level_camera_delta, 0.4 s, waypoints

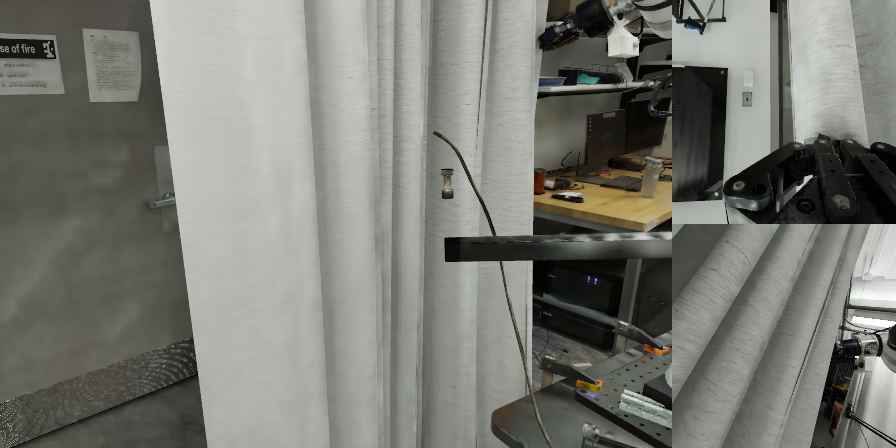R 429 -31 1170, -65 49 58, -67 -1 -74, 6. Camera 548, 0 30 95, 100 0 0

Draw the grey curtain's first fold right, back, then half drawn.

R508499505501499498494
